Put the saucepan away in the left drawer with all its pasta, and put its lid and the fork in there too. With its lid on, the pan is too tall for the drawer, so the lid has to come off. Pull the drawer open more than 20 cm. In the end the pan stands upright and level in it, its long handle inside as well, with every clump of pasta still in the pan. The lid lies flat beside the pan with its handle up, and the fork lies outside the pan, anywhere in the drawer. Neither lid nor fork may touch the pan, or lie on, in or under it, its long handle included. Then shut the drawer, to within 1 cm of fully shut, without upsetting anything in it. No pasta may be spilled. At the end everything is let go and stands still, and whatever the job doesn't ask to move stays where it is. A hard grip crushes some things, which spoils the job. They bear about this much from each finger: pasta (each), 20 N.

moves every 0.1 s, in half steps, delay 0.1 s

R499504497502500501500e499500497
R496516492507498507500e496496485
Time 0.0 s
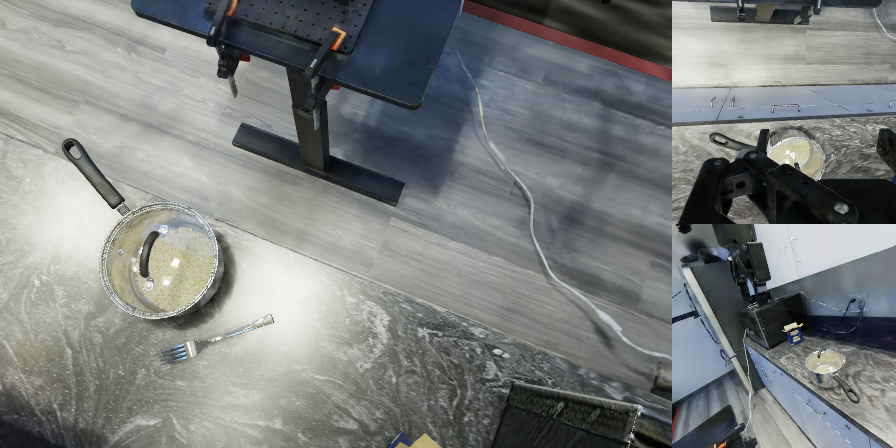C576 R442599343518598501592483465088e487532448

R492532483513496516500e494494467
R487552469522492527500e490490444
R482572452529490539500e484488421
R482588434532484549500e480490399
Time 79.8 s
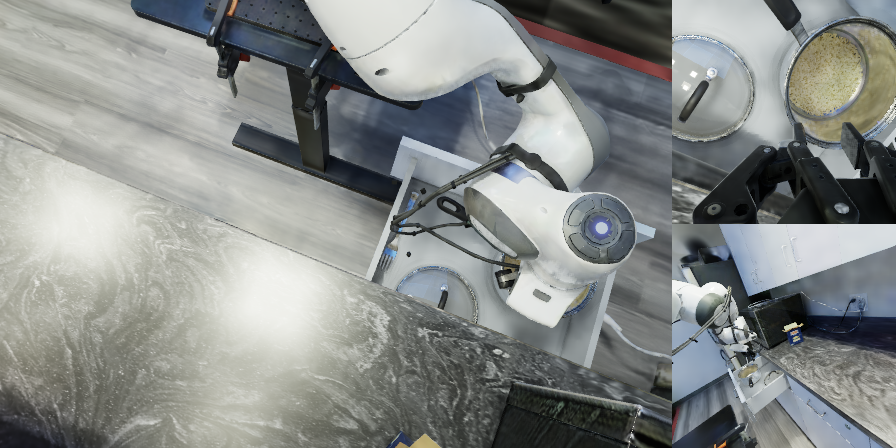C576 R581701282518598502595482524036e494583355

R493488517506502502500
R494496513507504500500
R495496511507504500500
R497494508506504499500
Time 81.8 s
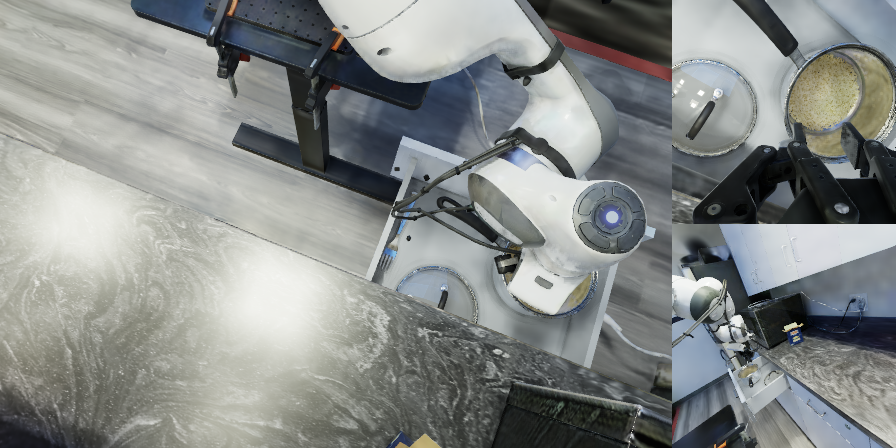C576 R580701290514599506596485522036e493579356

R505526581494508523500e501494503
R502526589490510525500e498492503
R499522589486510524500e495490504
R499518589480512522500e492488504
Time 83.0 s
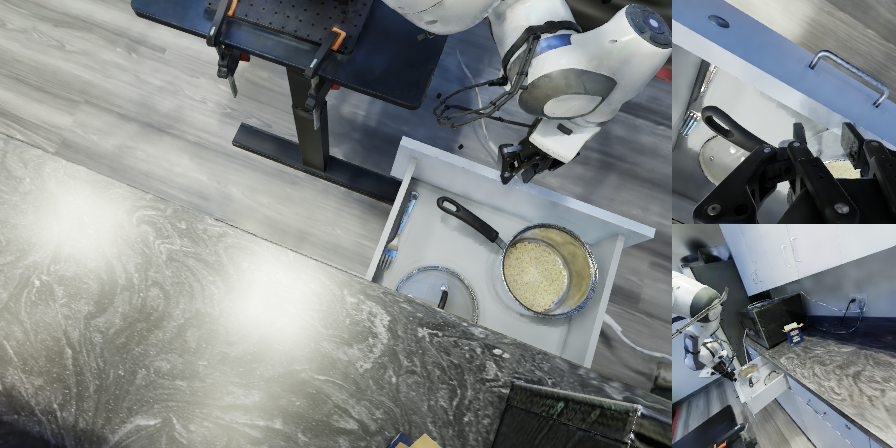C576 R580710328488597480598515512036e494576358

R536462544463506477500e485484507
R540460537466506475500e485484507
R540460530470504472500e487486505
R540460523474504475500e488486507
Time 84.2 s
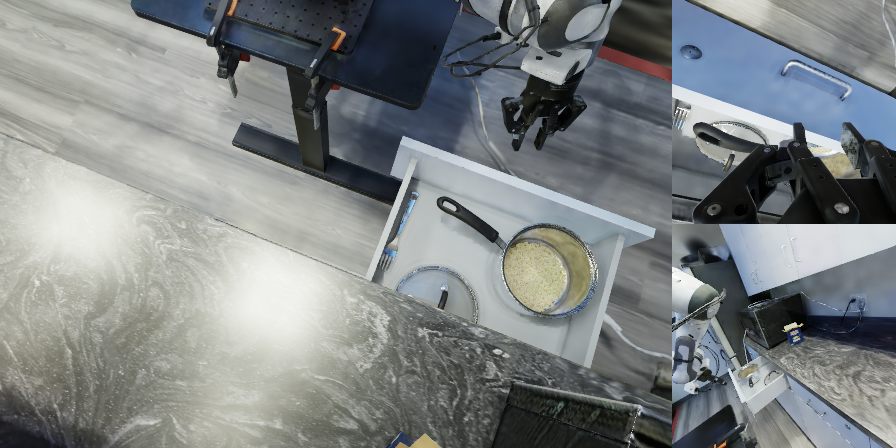C576 R586704340500590456600503507036e492574359

R515486496497502493500
R507494497
hold
hold
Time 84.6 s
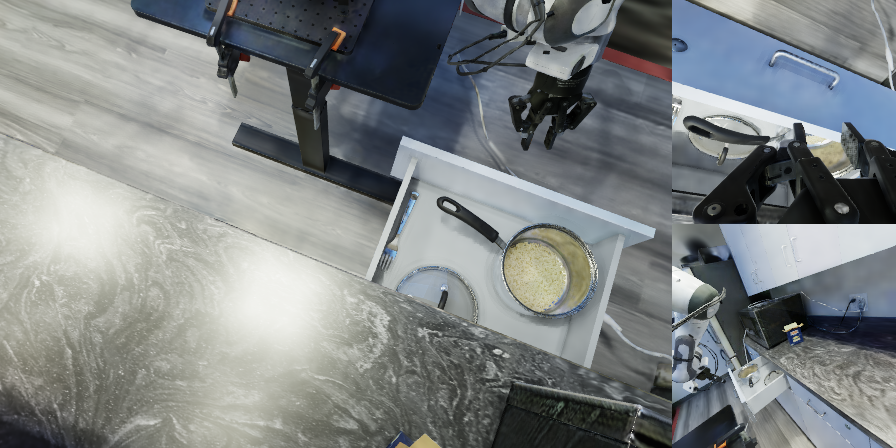C576 R588702339502589454600500506036e492573359

hold
hold
R504522508500498500489
R510542514500498500489
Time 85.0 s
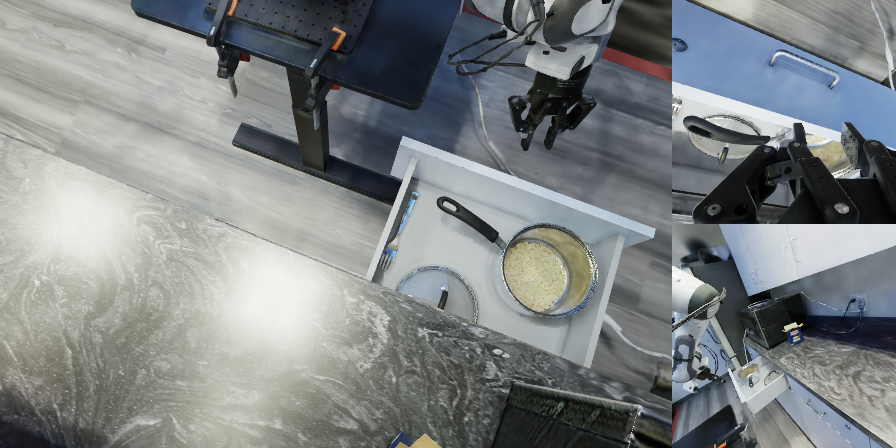C576 R588703339503589454600500506034e492574359

R515570520502500501472
R524594526503500499481
R530602528504500501482
R530612520504500501487
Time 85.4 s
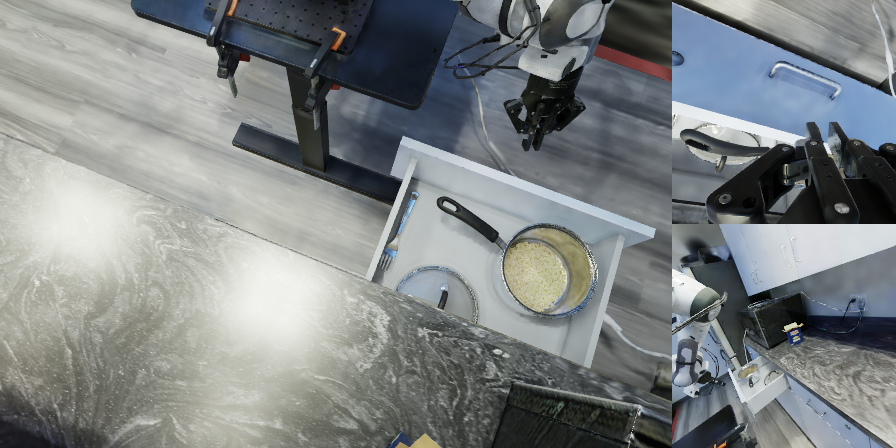C576 R588710342504589454600499507005e495578357

R529616515503502502495
R526618508
R521622505
R518624502
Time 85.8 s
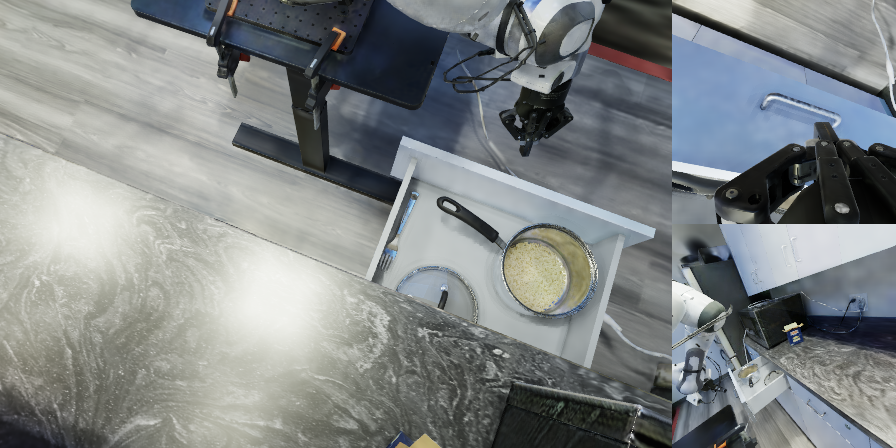C576 R590722343504589454600499507000e500586355

R514614500
R512612501
R512608501
R511594502
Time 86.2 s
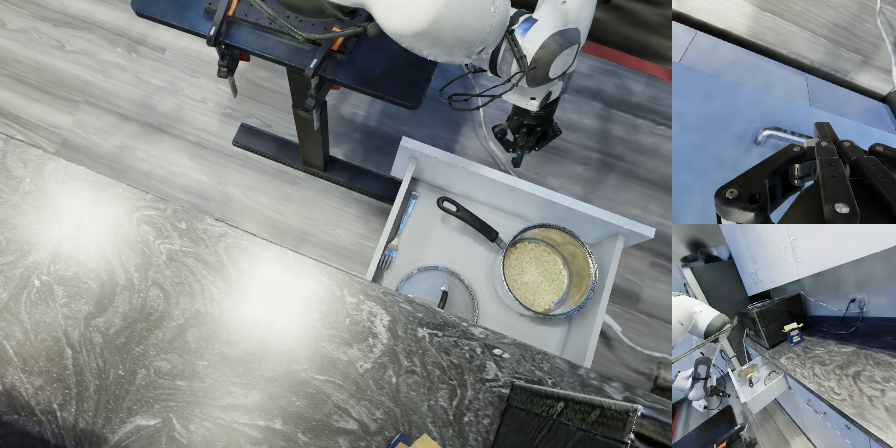C576 R590736342503589454600500506000e503597353

R511582505
R507560497
R502546489
R498534482
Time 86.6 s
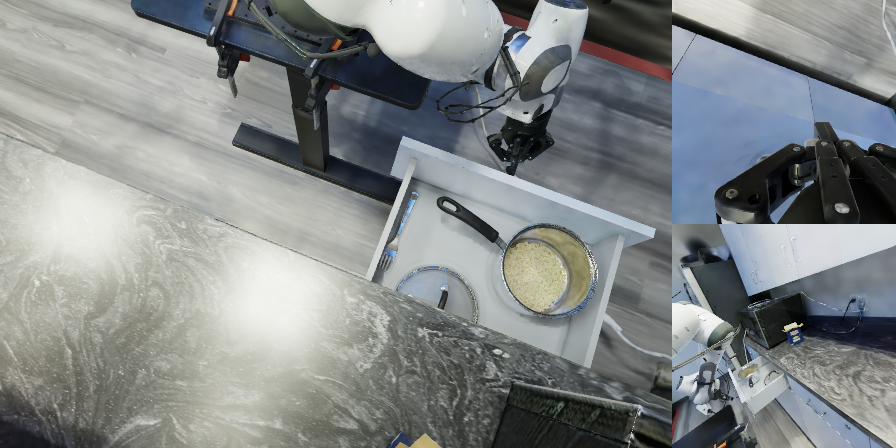C576 R590742340502589454600500505000e505603352

R496530478
R493530478504496501500
R489528478504494501500
R483528471506494502500
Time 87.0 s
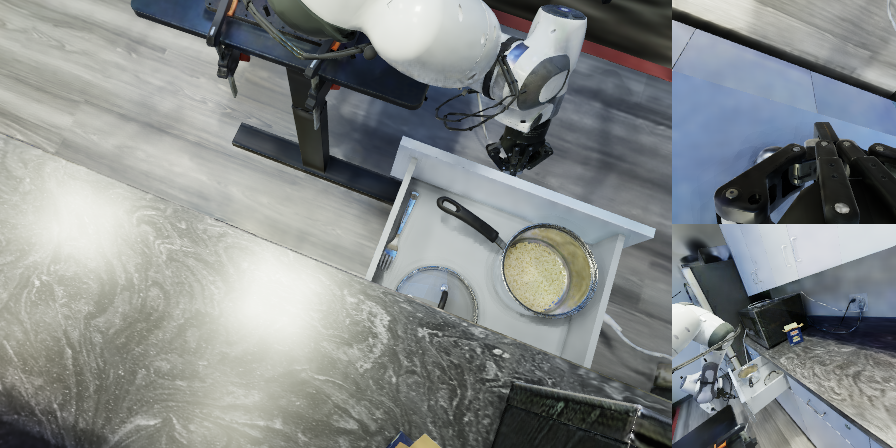C576 R589743336502588453600499503000e504603352

R480526462506494502500
R471524436503494502500
R461522415502496504500
R455522396501496506500
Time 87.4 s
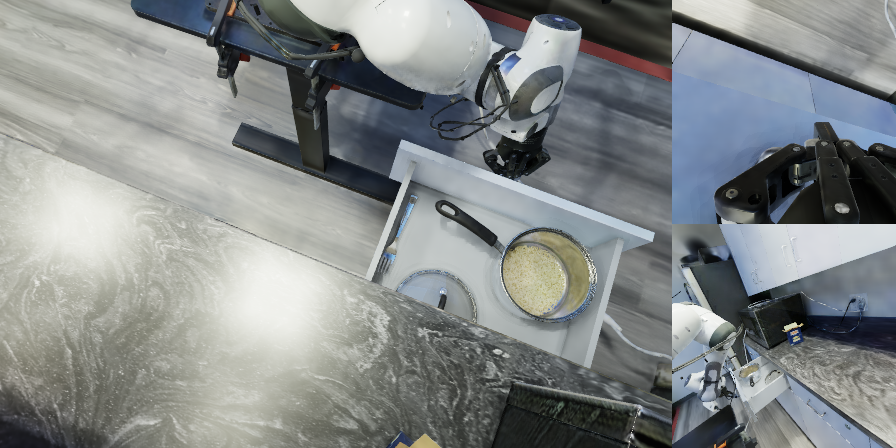C576 R588743333504589455600498504000e502603351

R450520386499496504500
R453520392499496504500
R453520395499496504500
R455520399501496506500
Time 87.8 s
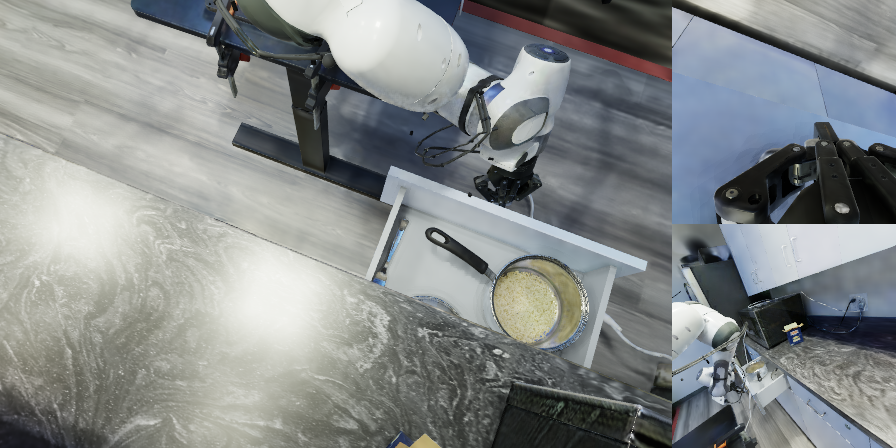C576 R582744317504589454600498504000e496604350

R462520411501496506500
R462522411502496504500
R463522409504496505500
R468524422505498503500
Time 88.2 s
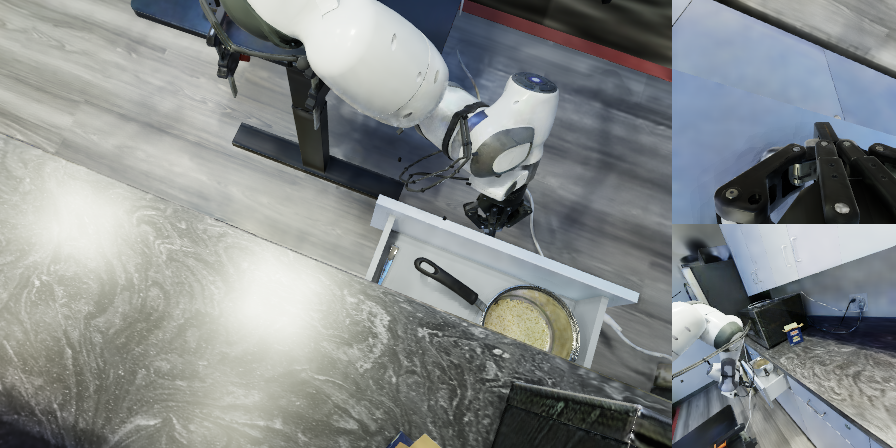C576 R577743305504588453600498505000e492605350

R466524419505498503500
R465524413505498503500
R471524429505498503500
R469524425505498503500
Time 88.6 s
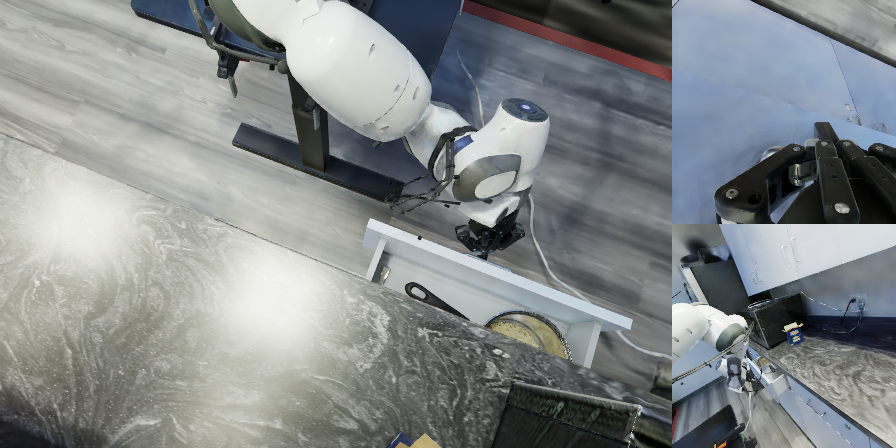C576 R572743293504588453600498505000e489607349

R467524421505498503500
R466526419505498503500
R466526416505498503500
R466526416
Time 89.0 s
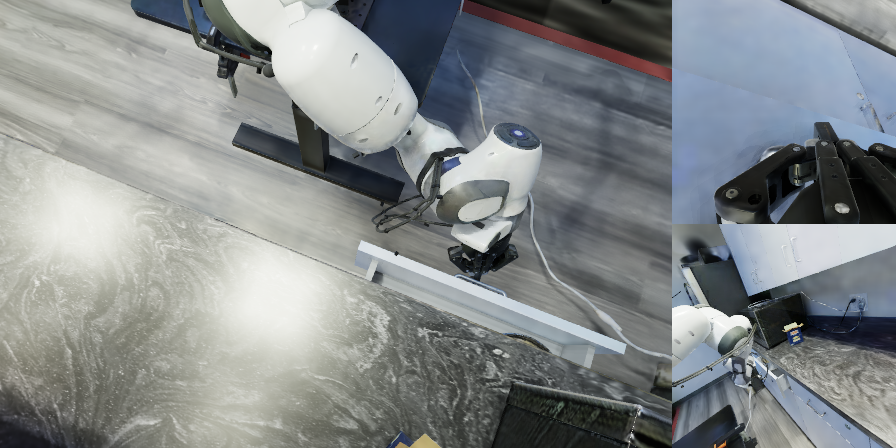C576 R568743283504588453600499505000e487609349

R468526420
R469526428
R474526436
R477526445
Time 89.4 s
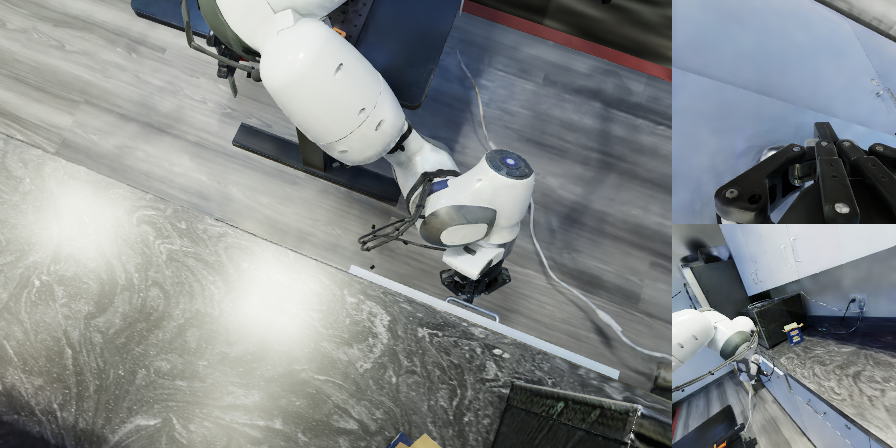C576 R564743273503588453600499505000e486612349

R480528452
R484528460e516532501
R487530467e519530501
R488528472
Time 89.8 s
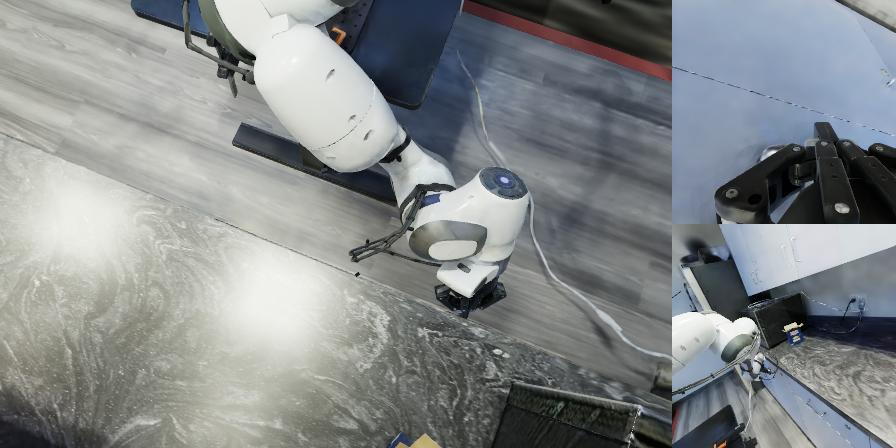C576 R562743268504589455600498505000e486615349

R487526469
R486524471
R486524471498498506500
R486522471498498506500
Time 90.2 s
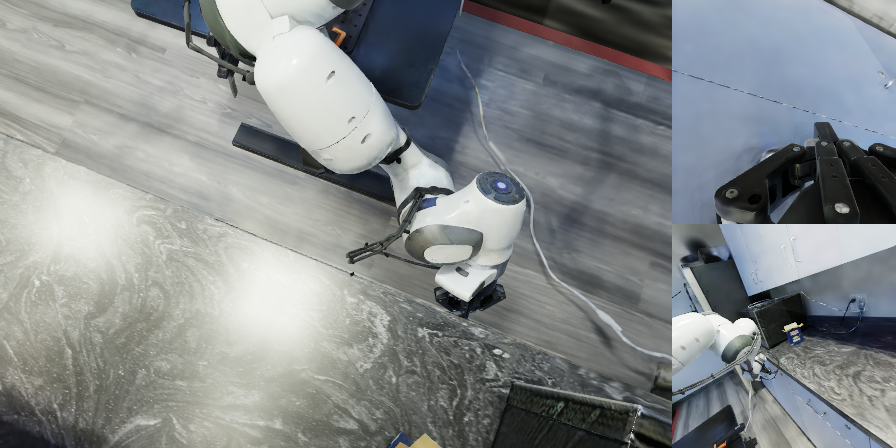C576 R562743267505589455600497505000e486615349

R485522473498498506500
R493520493498498506514
R501518516498498506508
R511504541499500504524
